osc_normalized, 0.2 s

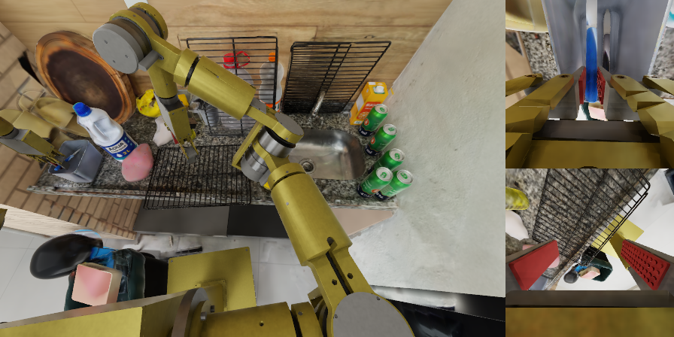R 460 -103 391, -8 14 -99, -88 -48 0, 83. L 568 419 253, 2 9 -100, -18 -98 -10, 13. Base. Camera 95 -280 916, 46 -4 -88, -14 -99 -2

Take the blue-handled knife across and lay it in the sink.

[0.000, 0.000, 0.000, 0.000, 0.000, 0.000, -1.00, -0.001, 0.001, 0.070, -0.058, 0.013, 0.023, 0.83, 0.000, 0.000, 0.000]
